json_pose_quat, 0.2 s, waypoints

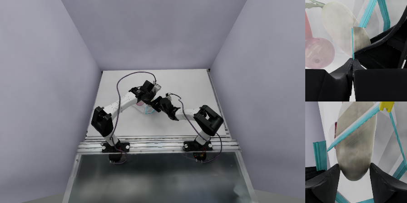R 311 32 101, 71 54 -46, -16 -51 -84, 46. L 315 52 149, 43 -29 -85, -66 -75 -7, 1. Camera -152 13 951, 50 1 -87, -1 -100 -2
{"right": {"position": [0.311, 0.032, 0.101], "rotation": [0.423, -0.815, 0.256, -0.301], "gripper": 0.046}, "left": {"position": [0.315, 0.052, 0.149], "rotation": [0.061, 0.897, -0.348, 0.264], "gripper": 0.001}}

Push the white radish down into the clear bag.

{"right": {"position": [0.312, 0.030, 0.088], "rotation": [0.412, -0.818, 0.262, -0.304], "gripper": 0.036}, "left": {"position": [0.314, 0.053, 0.147], "rotation": [0.063, 0.898, -0.349, 0.259], "gripper": 0.000}}
